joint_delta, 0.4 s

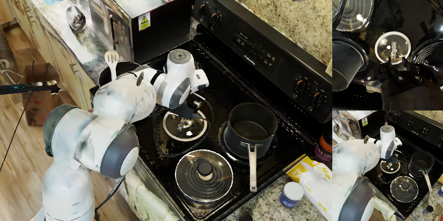R joints 4 10 10 -119 -2 140 0, 606 152 91, 16 5 -98, -29 96 0, 45. Camera -61 -396 1181, 45 43 -78, 69 -72 0

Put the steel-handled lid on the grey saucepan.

R501521497494493527501501
